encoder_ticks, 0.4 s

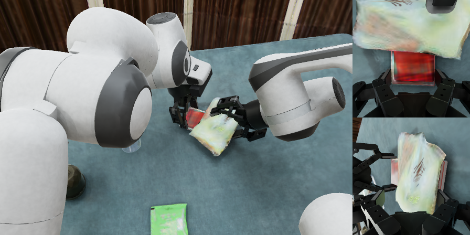R joints 104 -50 -111 -148 39 183 -73, 497 -188 61, 39 60 -70, -37 -60 -71, 85. L joints -26 45 -3 -94 -17 136 62, 572 -110 22, -14 -20 -97, -84 54 1, 70. Camera -99 39 887, 61 -10 -79, -16 -99 0
3230,1477,788,365,2492,4130,1212,85,1751,2554,2013,973,1854,3598,2753,70

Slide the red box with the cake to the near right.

3216,1509,803,344,2505,4121,1220,85,1729,2534,2002,940,1844,3620,2727,51
